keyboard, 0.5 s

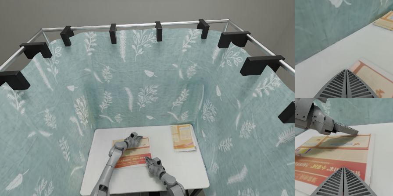R -39 1274 538, -50 48 72, 86 23 45, 0. L -85 1273 738, 49 62 62, 76 5 -65, 0. Camera 1291, -2 71 70, 100 2 0

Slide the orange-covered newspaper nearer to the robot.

R> d16 s15 e1 L> d17 f1 s15
